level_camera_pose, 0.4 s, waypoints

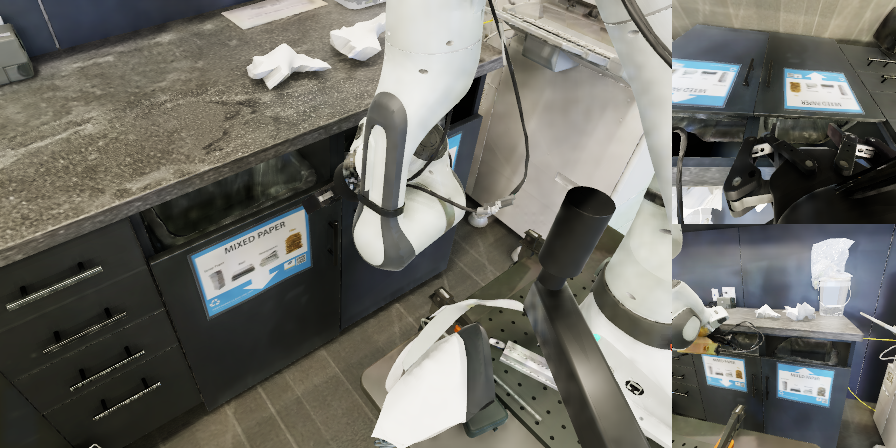R -19 670 732, -40 77 50, -77 0 -63, 88. Camera 581, 0 71 70, 100 0 0
R495668433460577550423500437088

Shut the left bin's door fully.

R495668433459577550423500437088
